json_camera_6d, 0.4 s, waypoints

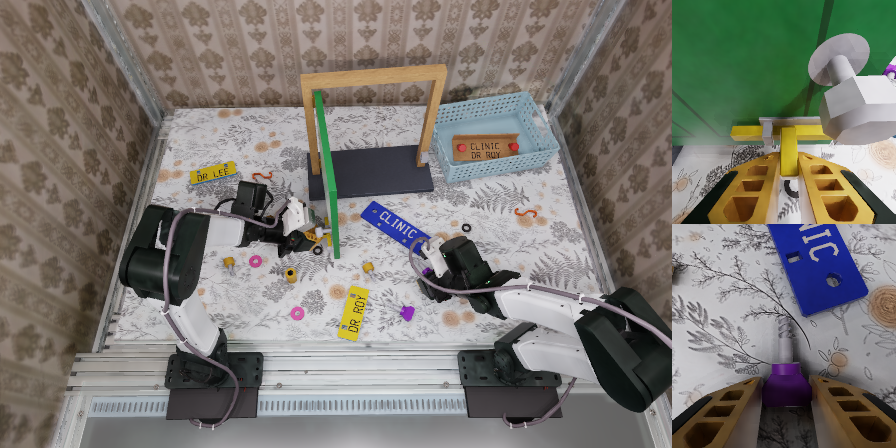R 221 122 1002, -29 -1 96, 84 -49 25, 33. L -44 28 1006, 89 12 44, 13 86 -50, 12. Camera 950, -3 -49 -87
{"right": {"position": [0.221, 0.122, 1.002], "rotation": [-0.463, -0.874, -0.145, 0.839, -0.485, 0.246], "gripper": 0.033}, "left": {"position": [-0.044, 0.028, 1.006], "rotation": [0.441, -0.498, -0.747, 0.130, 0.859, -0.495], "gripper": 0.012}}

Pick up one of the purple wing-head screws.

{"right": {"position": [0.221, 0.121, 1.002], "rotation": [-0.463, -0.874, -0.146, 0.839, -0.485, 0.246], "gripper": 0.000}, "left": {"position": [-0.044, 0.028, 1.007], "rotation": [0.444, -0.497, -0.746, 0.130, 0.859, -0.495], "gripper": 0.026}}
